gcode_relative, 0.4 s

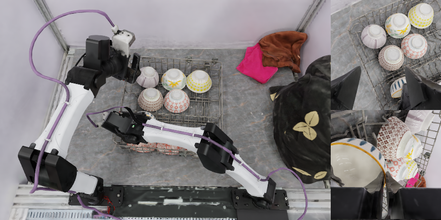R 305 144 112, 77 9 -64, 64 -11 76, 5. L 397 176 293, 73 -42 -55, -49 -87 1, 73. Camera -143 26 978, 48 2 -88, 2 -100 -2

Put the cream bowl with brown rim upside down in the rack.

T1 G91 G1 X-4.1 Y-1.0 Z11.4 A-0.6 B-8.2 C-0.6 S0.0
T2 G91 G1 X0.0 Y0.0 Z0.0 A0.0 B0.0 C0.0 S74.1
